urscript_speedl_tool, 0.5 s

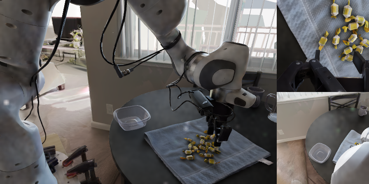R 282 423 541, 0 100 1, -1 -1 100, 62. Camera 531, 1 41 91, 100 -2 0

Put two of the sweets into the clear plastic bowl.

speedl(in_tool([0.000, 0.000, -0.001, 0.00, 0.00, 0.00]), a=5)
rq_move(78)
